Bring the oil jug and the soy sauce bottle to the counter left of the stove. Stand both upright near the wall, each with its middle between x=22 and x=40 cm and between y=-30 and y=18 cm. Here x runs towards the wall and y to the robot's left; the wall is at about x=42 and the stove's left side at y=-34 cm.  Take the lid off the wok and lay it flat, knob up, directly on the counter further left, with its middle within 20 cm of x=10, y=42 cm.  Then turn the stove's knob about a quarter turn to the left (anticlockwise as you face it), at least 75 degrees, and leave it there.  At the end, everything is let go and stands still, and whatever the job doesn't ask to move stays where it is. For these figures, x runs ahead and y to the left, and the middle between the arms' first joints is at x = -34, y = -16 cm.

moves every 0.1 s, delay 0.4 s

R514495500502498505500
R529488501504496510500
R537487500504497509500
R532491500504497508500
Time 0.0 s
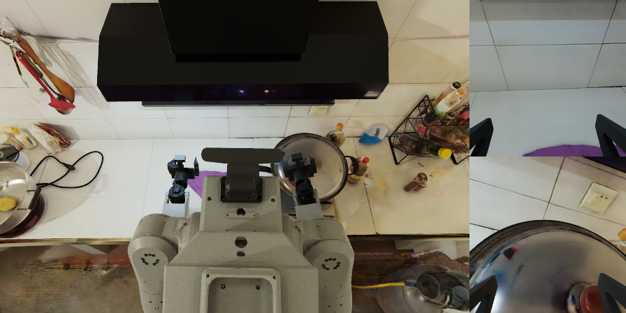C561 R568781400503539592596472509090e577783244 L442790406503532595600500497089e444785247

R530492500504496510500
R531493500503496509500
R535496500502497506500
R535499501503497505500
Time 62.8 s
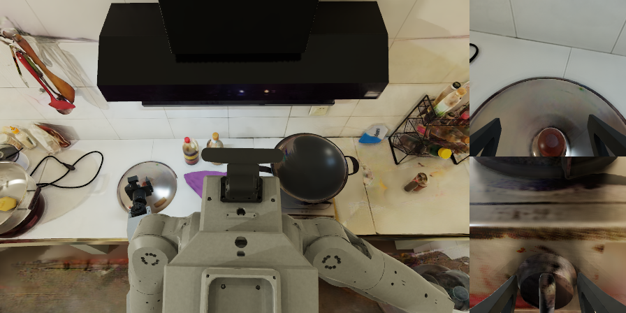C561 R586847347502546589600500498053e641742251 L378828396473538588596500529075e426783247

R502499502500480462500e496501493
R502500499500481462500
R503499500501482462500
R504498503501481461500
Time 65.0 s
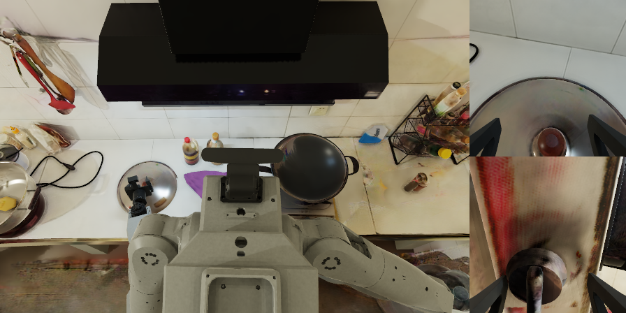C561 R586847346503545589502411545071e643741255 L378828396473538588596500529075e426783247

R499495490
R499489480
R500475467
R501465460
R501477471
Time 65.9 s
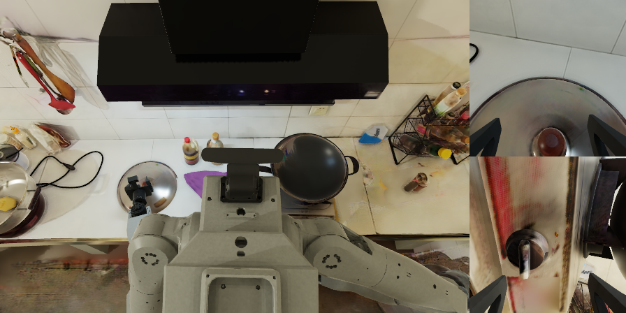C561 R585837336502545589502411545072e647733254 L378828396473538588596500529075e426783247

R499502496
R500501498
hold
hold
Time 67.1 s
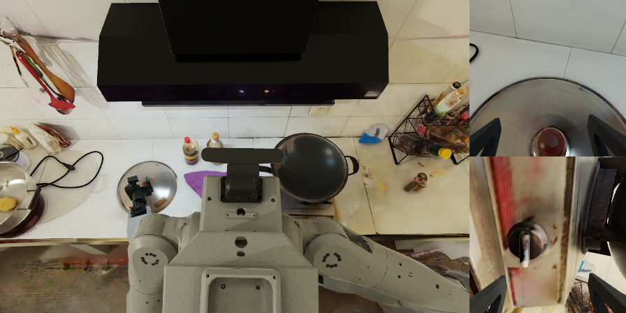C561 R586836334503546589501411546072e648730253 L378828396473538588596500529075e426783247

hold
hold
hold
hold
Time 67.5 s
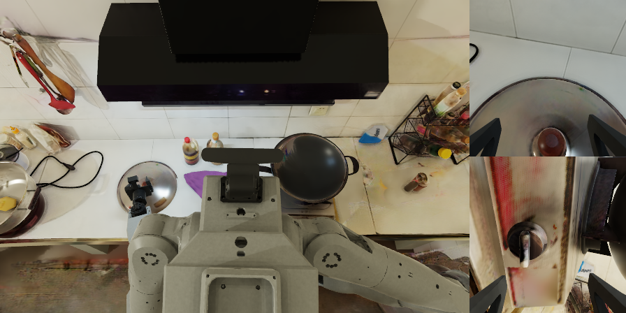C561 R586836334503546589501411546072e648730253 L378828396473538588596500529075e426783247

hold
hold
hold
hold
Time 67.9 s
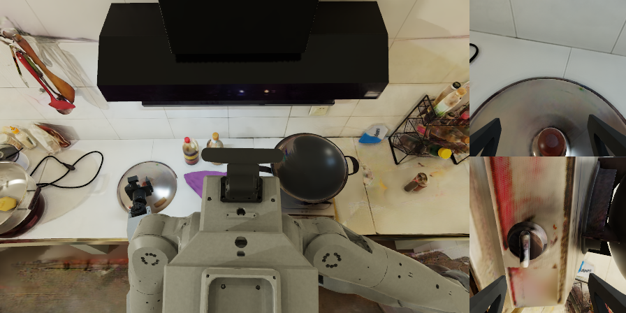C561 R586836334503546589501411546072e648730253 L378828396473538588596500529075e426783247

done
